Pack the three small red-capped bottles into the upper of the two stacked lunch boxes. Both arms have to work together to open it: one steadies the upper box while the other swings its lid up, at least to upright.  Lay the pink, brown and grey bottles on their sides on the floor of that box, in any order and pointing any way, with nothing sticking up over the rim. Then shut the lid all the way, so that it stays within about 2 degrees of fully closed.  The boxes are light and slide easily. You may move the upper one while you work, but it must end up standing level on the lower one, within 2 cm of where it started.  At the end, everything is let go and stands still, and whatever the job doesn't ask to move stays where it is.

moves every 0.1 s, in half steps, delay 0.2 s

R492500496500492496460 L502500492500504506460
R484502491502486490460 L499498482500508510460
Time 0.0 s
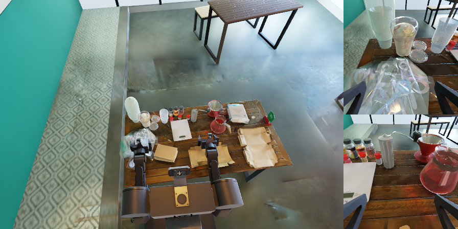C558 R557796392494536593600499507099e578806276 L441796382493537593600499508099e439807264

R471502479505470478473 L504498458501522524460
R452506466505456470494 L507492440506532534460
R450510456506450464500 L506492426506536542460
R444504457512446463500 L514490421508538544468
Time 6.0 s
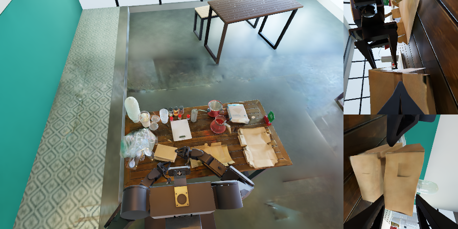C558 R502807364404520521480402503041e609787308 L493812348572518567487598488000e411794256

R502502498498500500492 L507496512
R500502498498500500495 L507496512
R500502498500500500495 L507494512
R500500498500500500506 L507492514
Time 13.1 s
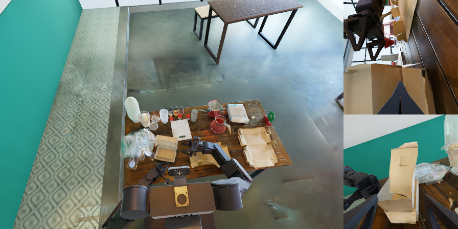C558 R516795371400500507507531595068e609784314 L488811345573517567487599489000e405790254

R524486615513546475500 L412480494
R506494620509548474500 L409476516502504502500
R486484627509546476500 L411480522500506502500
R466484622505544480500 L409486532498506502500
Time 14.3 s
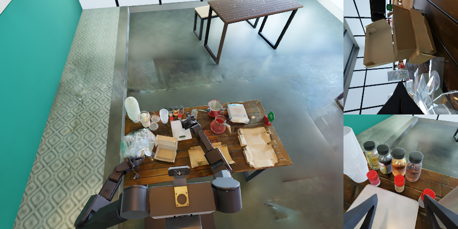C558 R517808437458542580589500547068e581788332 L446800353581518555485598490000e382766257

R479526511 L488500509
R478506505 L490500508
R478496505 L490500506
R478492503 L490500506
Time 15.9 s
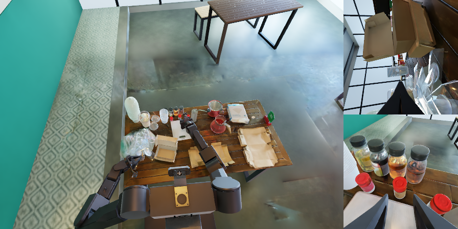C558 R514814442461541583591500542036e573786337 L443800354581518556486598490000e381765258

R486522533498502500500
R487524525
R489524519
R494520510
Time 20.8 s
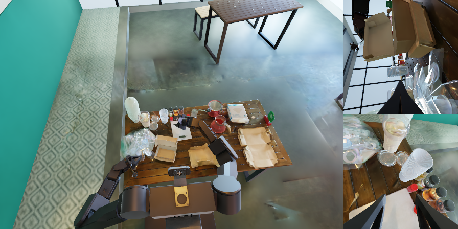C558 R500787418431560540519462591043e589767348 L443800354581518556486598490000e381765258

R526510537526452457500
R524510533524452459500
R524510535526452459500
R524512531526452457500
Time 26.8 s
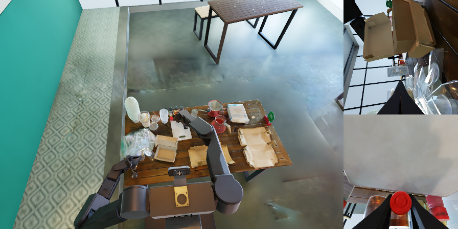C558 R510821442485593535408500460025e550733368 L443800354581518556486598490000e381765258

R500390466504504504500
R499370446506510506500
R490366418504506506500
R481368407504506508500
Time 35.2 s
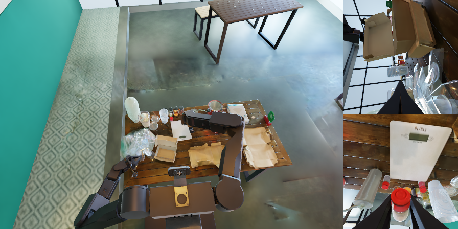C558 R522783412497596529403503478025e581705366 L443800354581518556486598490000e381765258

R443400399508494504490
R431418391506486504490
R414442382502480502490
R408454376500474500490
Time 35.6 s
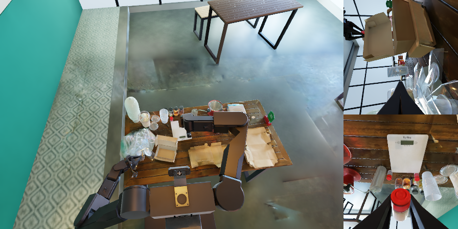C558 R517766395499594534401505484025e580697365 L443800354581518556486598490000e381765258

R410462378498472500490
R416470378498474500490
R417458400506480500490
R417458408504488500490e391424475
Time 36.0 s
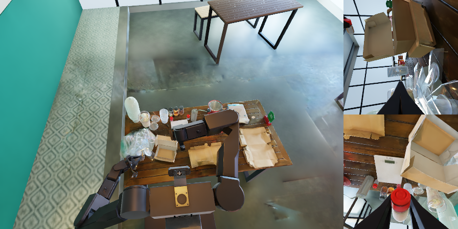C558 R503764368498596527405506469025e566692365 L443800354581518556486598490000e381765258

R428510423498516504490e382404454
R451556444496542504490
R502592496502558494490
R510610506494566500490
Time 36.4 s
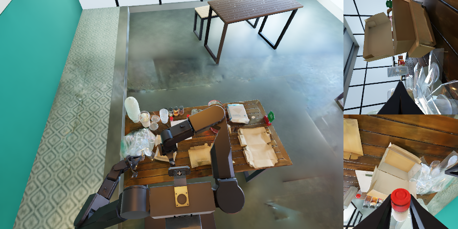C558 R489766348497597523402502479025e547681362 L443800354581518556486598490000e381765258

R519612521492550498490
R515606527494532500490e520618549
R506578536498520502490e534612544
R504560536494512504490
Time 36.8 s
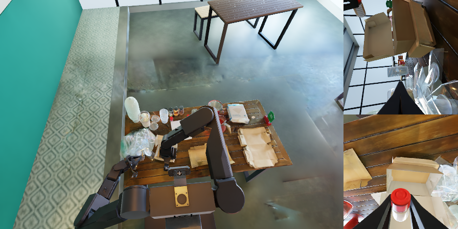C558 R492787350505598521401502513025e539687362 L443800354581518556486598490000e381765258

R494522538500506506490
R491508528502506504490e523534511
R493504514e520530509
R490502504496504506490
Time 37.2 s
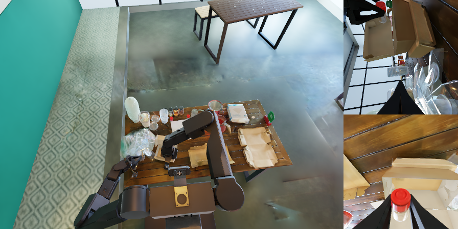C558 R493796355506598520401503517025e543700367 L443800354581518556486598490000e381765258

R492490508
R492488510
R492490510
R492490508
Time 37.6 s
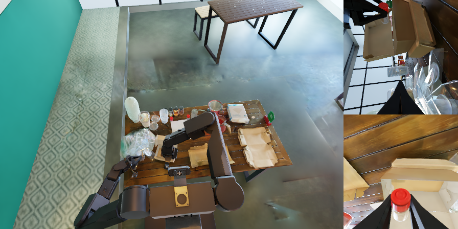C558 R493798355505598518402502518025e544704368 L443800354581518556486598490000e381765258

R494492508
R498496506
R498498504
hold
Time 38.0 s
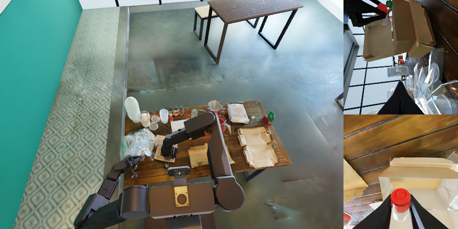C558 R492797356504598518402501519025e545704368 L443800354581518556486598490000e381765258

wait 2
R500508506
R502518508
R505536512500504500490
R508554508e516566509
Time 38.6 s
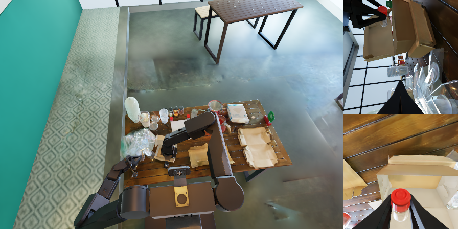C558 R492797358503598520402499518025e546706368 L443800354581518556486598490000e381765258

R512558501e516574507
R506554496494504500490
R500536498
R498530496
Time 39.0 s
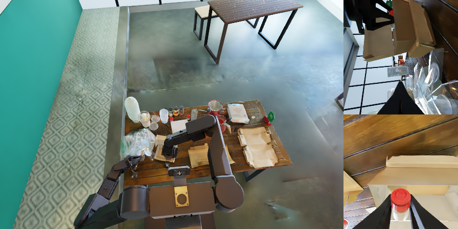C558 R493807360504598519402500519025e548714369 L443800354581518556486598490000e381765258

R500524492
R501522488e504534500
R502514490e504526500
R498510490
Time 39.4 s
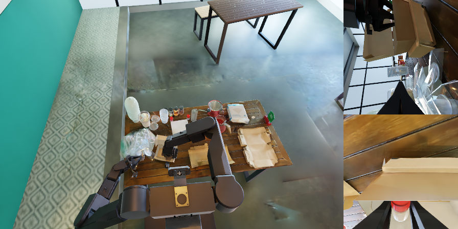C558 R493810360504598520402500519025e548718369 L443800354581518556486598490000e381765258

R502504496
R502504498
R502504496
R500504496
R500504496
R500504496
R500502496
hold
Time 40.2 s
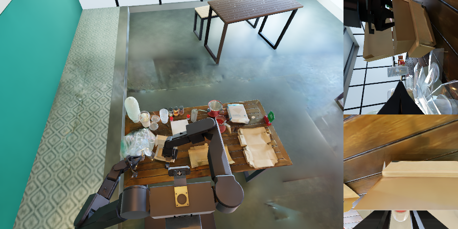C558 R493811359504598519402500520025e548721369 L443800354581518556486598490000e381765258

hold
hold
R500500498500500500514
R500500498500500500509
R500500498500500500506
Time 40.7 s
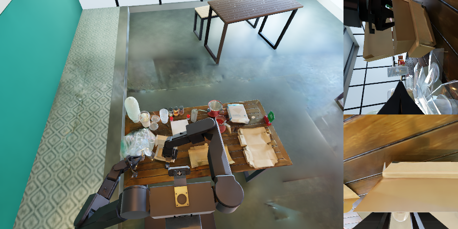C558 R493811359504598519402500520026e548721369 L443800354581518556486598490000e381765258

hold
hold
hold
hold
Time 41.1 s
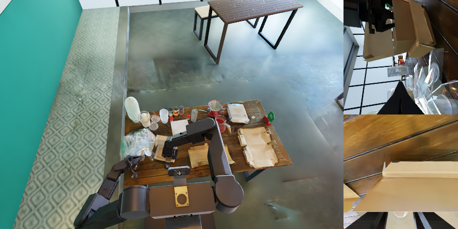C558 R493811360504598519402500520033e548720369 L443800354581518556486598490000e381765258

hold
R500488498
R500474498
R498436500
R496400502
R483366513502502504500
R476358509494506504500
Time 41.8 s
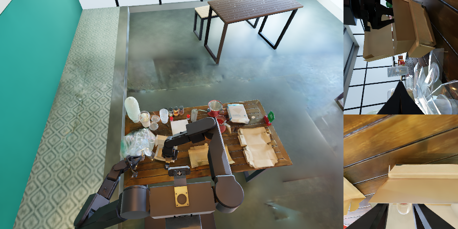C558 R493803357505599516402501522033e549713369 L443800354581518556486598490000e381765258

R459358514488512509500e501396482
R444362511481520511500e495408478
R450376540475534519500
R463380562471540525500
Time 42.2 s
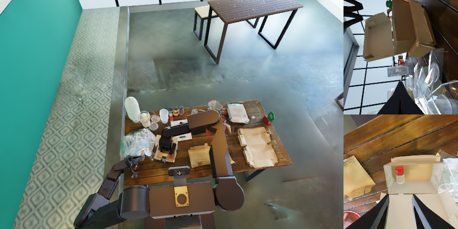C558 R488777354502600499405502531033e551696367 L443800354581518556486598490000e381765258

R505422598474552533500
R545460634478560535500
R571494639478560537500
R570514631482558539500
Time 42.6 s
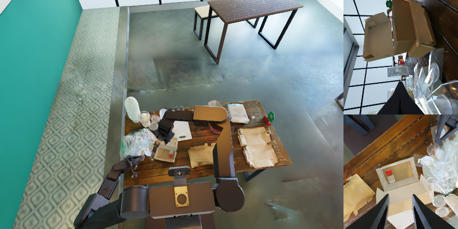C558 R486759368477595480419493558033e563693365 L443800354581518556486598490000e381765258

R562520619486558543500
R560524621490562543500
R553542610490566541500
R547558602492566534500
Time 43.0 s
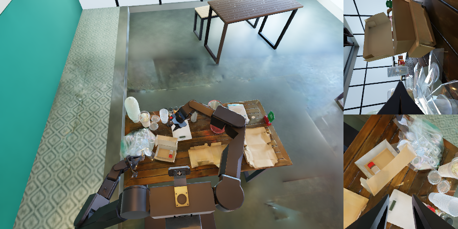C558 R498763392443581486453482586033e587710364 L443800354581518556486598490000e381765258

R536576584489564531500
R524586579489566531500e535608472
R517598567489564531500e521616471
R513604561488562533500
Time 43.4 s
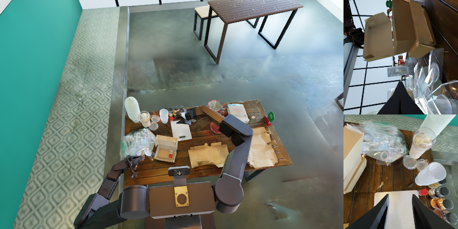C558 R504776413425564516506481598033e598729359 L443800354581518556486598490000e381765258

R513604561491560530500
R509598570495560530500
R485592553495542524500
R468586542497528518500e428574498
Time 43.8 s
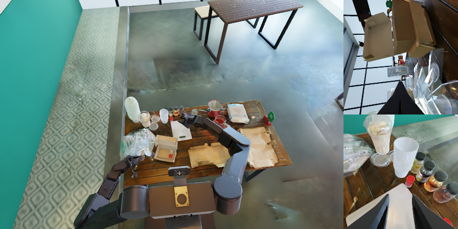C558 R510796428427547550554494584033e597749354 L443800354581518556486598490000e381765258

R466562540498516508500e428546507
R472552535496508502500
R483532529
R489520523
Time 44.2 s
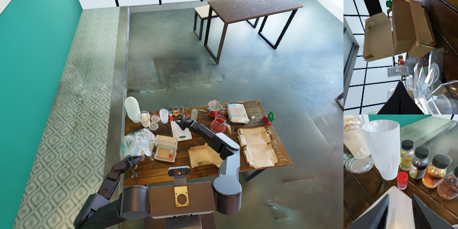C558 R504811433430542558564501577033e587760353 L443800354581518556486598490000e381765258

R491504512
R490494508
R486488505
R486488505
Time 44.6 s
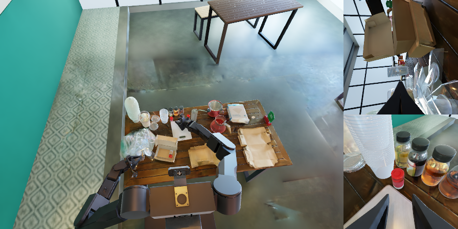C558 R504815436431543559565502576033e583762354 L443800354581518556486598490000e381765258

R486488505
R486488505
R488488507
R492490504
R498498502
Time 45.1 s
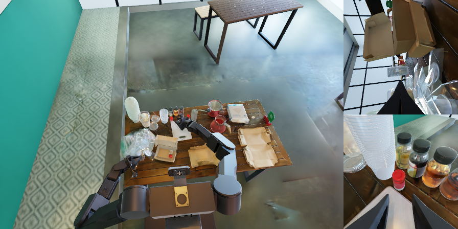C558 R502813436431542558565501576033e583761355 L443800354581518556486598490000e381765258

hold
hold
hold
R494504504500502500504
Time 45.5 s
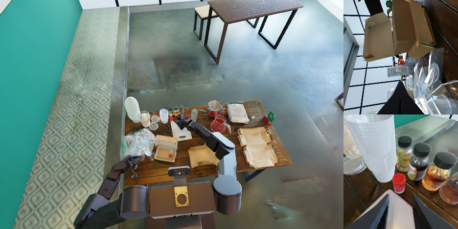C558 R502813436431542558565500576033e581761355 L443800354581518556486598490000e381765258

R488510509
R475516515
R471520523
R475516527
R483516529
